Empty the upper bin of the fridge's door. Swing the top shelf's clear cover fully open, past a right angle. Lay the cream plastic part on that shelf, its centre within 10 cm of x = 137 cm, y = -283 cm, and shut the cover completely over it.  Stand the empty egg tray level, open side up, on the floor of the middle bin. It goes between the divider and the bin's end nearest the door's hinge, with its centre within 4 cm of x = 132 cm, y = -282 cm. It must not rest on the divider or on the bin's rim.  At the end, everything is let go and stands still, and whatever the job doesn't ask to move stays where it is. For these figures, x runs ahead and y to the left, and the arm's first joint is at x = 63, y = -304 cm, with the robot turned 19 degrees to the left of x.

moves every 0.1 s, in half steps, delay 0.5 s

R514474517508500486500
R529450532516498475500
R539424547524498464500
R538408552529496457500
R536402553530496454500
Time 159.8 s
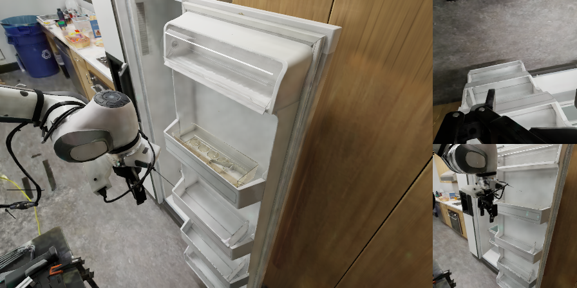C540 R439653375491599507447489584088e354543305

R532402551532496453500
R531404549530494454500
R533408548531494456500
R534408550531494456500
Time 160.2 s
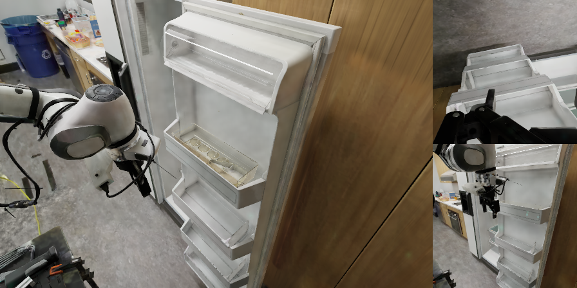C540 R445647380502599514446490583088e352543304

R536410549530494454500
R534410550530494454500
R534410550530494454500
R535408552529494457500
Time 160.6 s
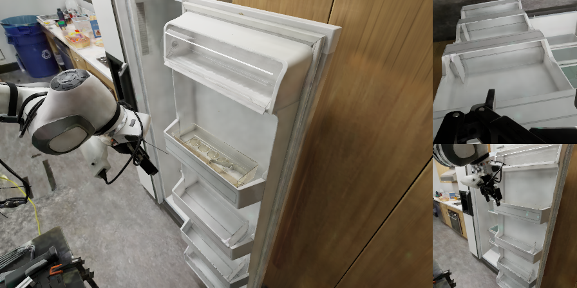C540 R452633389525592529442490581088e346543299

R537408551529494457500
R540410553529494457500
R545414553528494455500
R550418555528496455500
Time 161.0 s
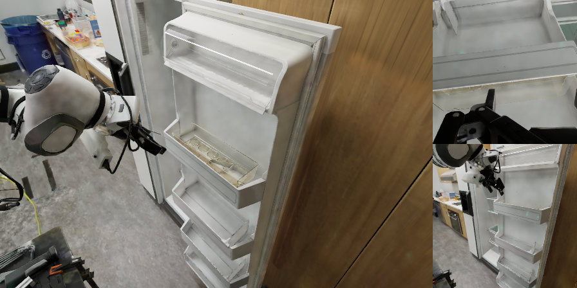C540 R459619397545579543439492579088e344544298

R553418555526496456500
R554420553525496459500
R554420553522496461500
R543444541514498472500
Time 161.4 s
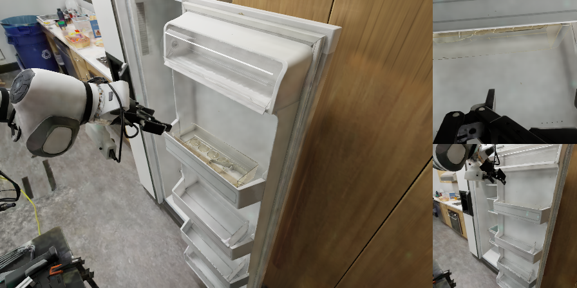C540 R464606404558562554436494577088e345544298

R531466528507498483500
R519478519503500489500
R513482511502500492500
R509484509
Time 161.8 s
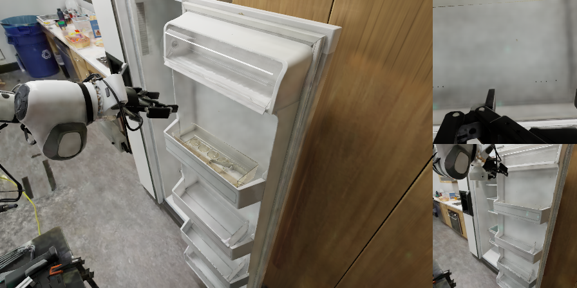C540 R470592412569536563433497574088e353543301

R508486507
R506490506
R505494504
R505498502
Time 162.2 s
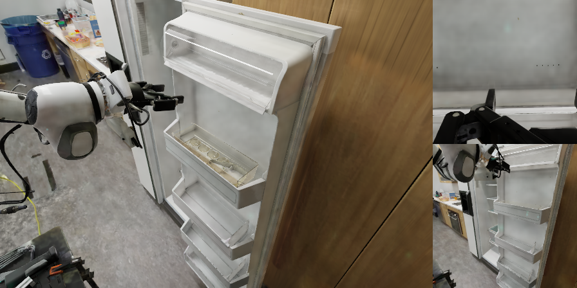C540 R473589416571528565433499574088e358543305

hold
hold
hold
hold
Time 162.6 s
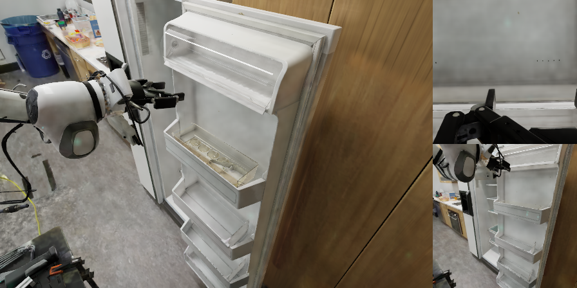C540 R474587417571526565433499574088e359543306

hold
R518504517
R538506536
R555508552501500502500
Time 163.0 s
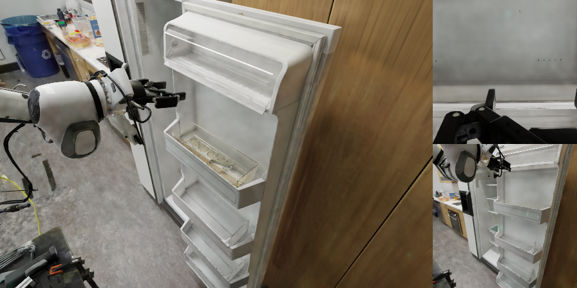C540 R475587417572526565433500574088e359543307

R566512562
R560512556
R551508548
R533502532503500505500
R518496520503500505500
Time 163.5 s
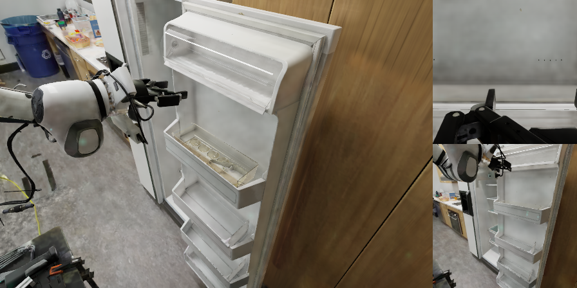C540 R477587419572525565432502574088e361543309

R508486507503500505500
R502476499502502508500
R493468492502502508500
R485462485502502508500
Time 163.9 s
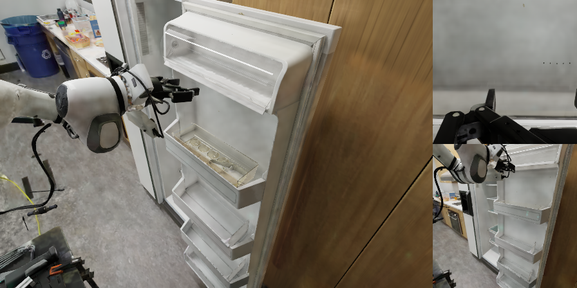C540 R484588426571525565432503573088e367545317

R476450477502502508500
R469434472501502506500
R468416474
R469408476
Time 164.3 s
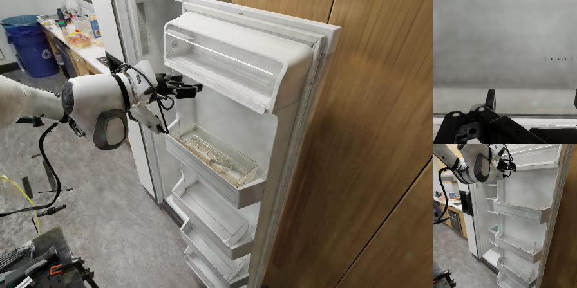C540 R486586428571524566432503573088e368545318

R483406486498500505500
R498412496498500505500
R512428509498500505500
R524442519498500505500
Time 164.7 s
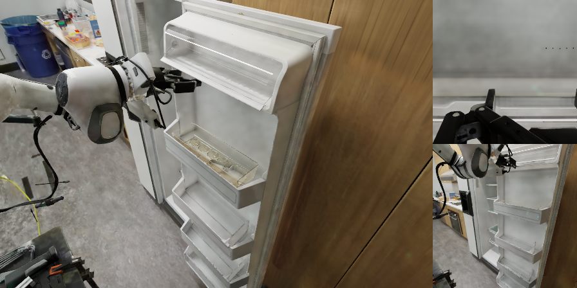C540 R485580426572524565433501574088e366544315

R520468516498500505500
R516488512498500505500
R511502508498500505500
R507508505499500507500
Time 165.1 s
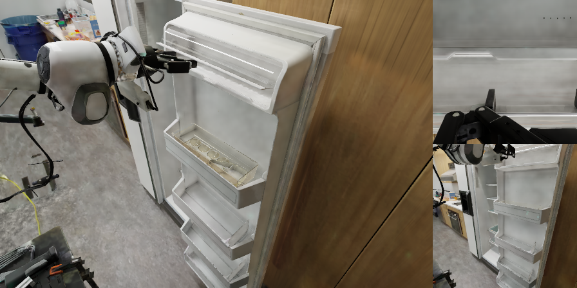C540 R484566425572524566432501574088e361543311

R502506504499500507500
R499506503499500507500
hold
hold
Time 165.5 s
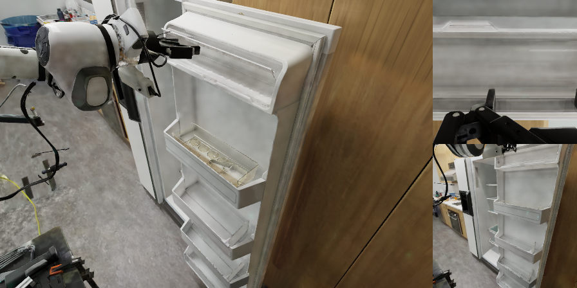C540 R486559427572524566432502573088e362543312

R496500502
hold
hold
hold
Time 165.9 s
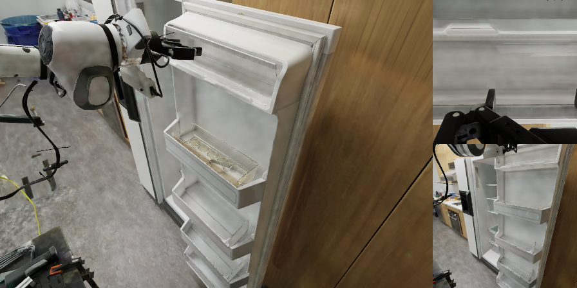C540 R487560427571525565432500574088e362543312

R501500497
R502500495
R503500496
hold
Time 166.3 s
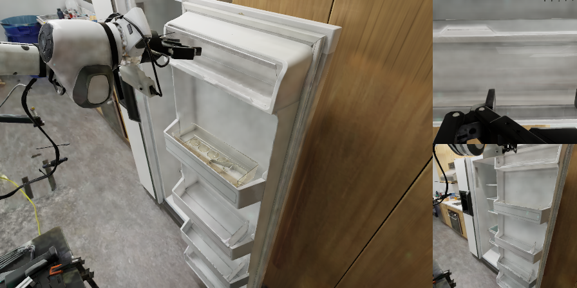C540 R486560428571526566432500573088e362543312

hold
hold
hold
R475506479494500506500
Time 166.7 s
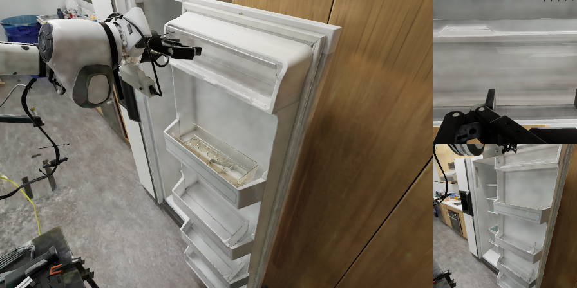C540 R486560428571526566432500573088e362543312

R455512459490500510500
R445512448488500511500
R432528434486502517460
R429546425484502520460
R430558422483504523463
R448576430481504524473
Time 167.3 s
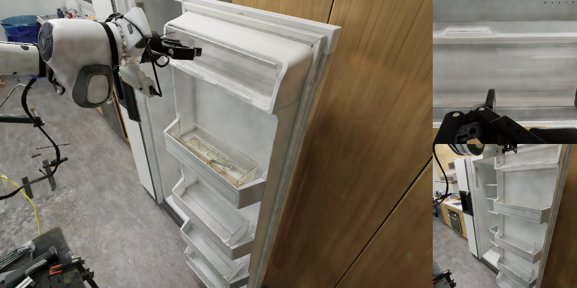C540 R486561427570528565432500573088e361543312

R467590438481506524483
R483600448481506524493
R493576463486506517500
R500576466488506516500
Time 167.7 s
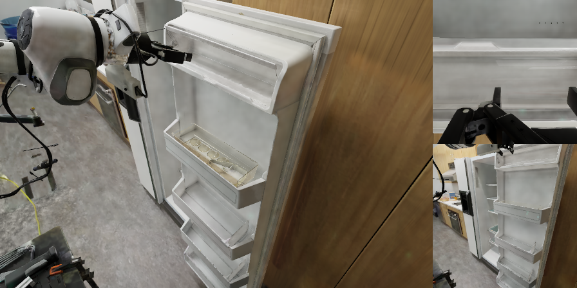C540 R479564421568539563432501573070e354543306

R503580469486506517500
R509592466484508520500
R510570472487508514500
R519574476488508516500
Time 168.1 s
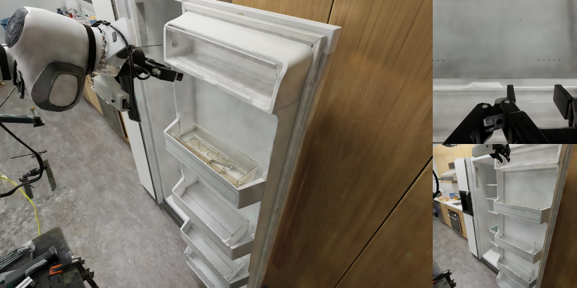C540 R475575413562553558432500573048e348543302

R523582479486508517500
R527594479484508520500
R525570484487508514500
R534568488487508514500
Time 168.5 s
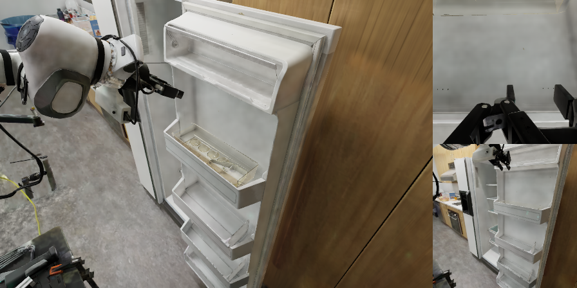C540 R474586410558562553433500574049e349543302

R539570492486508517500
R546580493484508520500
R543562495487508514500
R550564500487508514500
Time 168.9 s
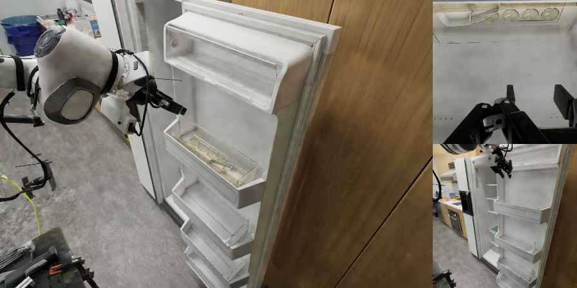C540 R476598407552571547434500575049e352543305

R556568502485508515500
R560578502484508518500
R553558501488508511500
R556560503486508512500
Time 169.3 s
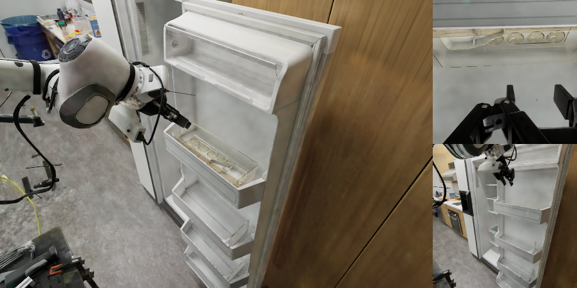C540 R478609405546579541434499575049e357543308

R555560504486508512500
R554558503486508512500
R554554503487508509500
R546542500489508506500
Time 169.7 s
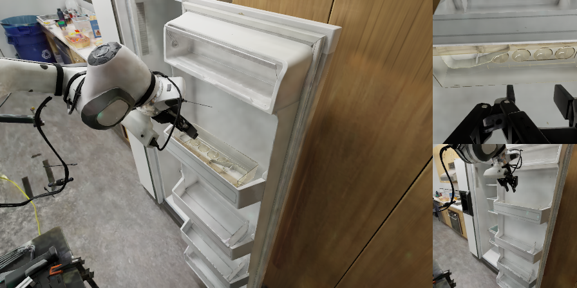C540 R483619406539585535435499576049e364544314

R540534499491508505500
R535528497491508505500
R532522496491508505500
R530520497492508502500
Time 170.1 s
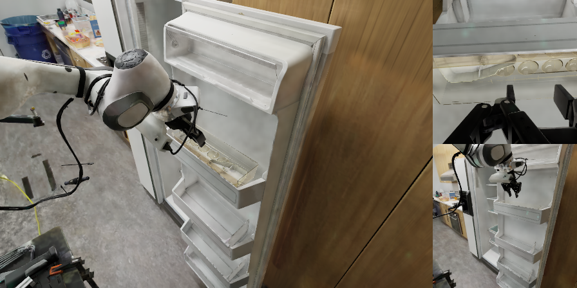C540 R488628407533589530436498577049e372546319

R529520495492508502500
R527522495492508502500
R528522494492508502500
R527518495494508501500
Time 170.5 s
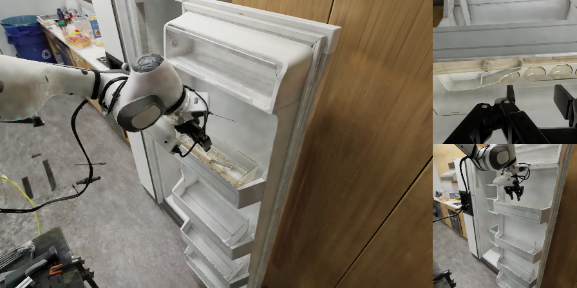C540 R491633407530592527436498577049e377548323

R524512494495508498500
R521508493495508498500
R518506490495506498500
R516504491496506497500
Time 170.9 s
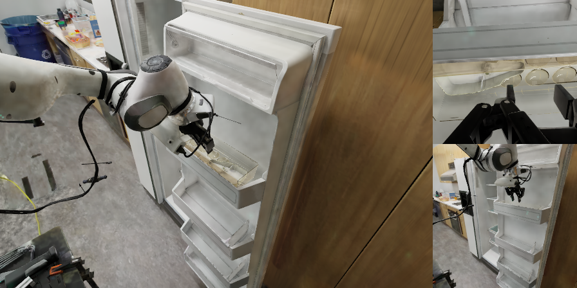C540 R493636408527593525437498577049e380550325

R516504491496506497500
R512504493496506497500
R508504498
R503502501
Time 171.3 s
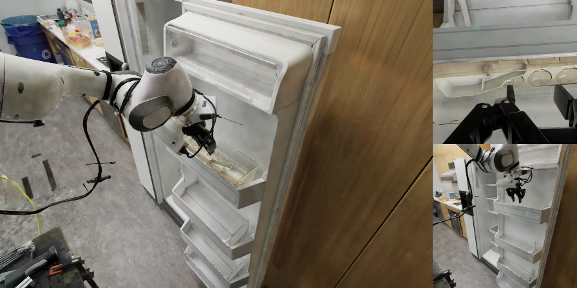C540 R494637408526593524437498577049e381550326

hold
hold
hold
hold
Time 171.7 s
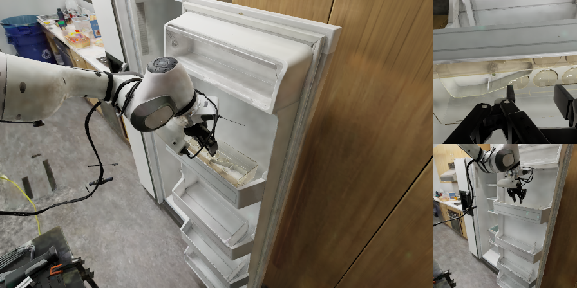C540 R496638407527594522439499579049e382551327

hold
hold
R508528507493500508500
R516554512488502516500
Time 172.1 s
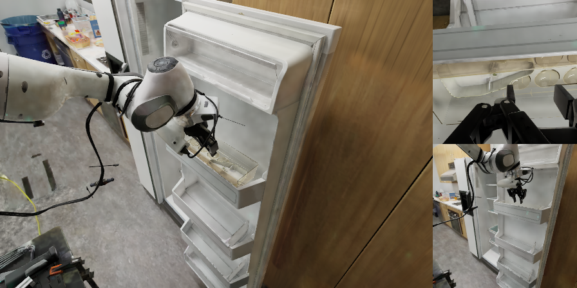C540 R496638407528594521439500579049e382551327

R520576516485502519500
R525588521485502519500
R523586517488502516500
R519578515490500515500
R512550509493500508500
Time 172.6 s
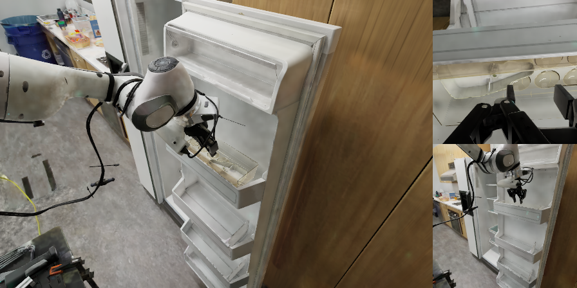C540 R496639407526594520439500579049e383552328

R508524507496500505500
R503504505499506503500
R496500502499512503500
R495498503499516503460
